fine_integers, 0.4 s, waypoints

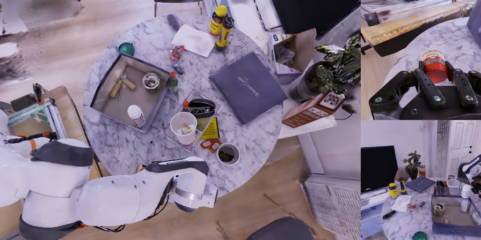R 336 -251 58, -66 62 -42, 68 74 1, 44. Camera 500 -288 942, 10 20 -98, 90 -44 0
33585,-25105,5823,-7373,-18997,-4807,4376

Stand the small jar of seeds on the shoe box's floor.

30727,-16566,18705,-10572,-21535,-1275,320
